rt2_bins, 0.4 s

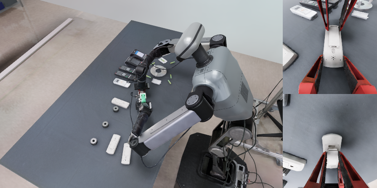R 405 -38 45, -1 1 -100, -87 -49 0, 24. L 370 26 13, 38 -67 -64, -87 -49 -1, 49. Camera 25 835 1167, 26 -59 -76, -91 -40 0

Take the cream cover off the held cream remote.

0 90 108 133 127 128 133 208 128 128 128 128 128 128 242
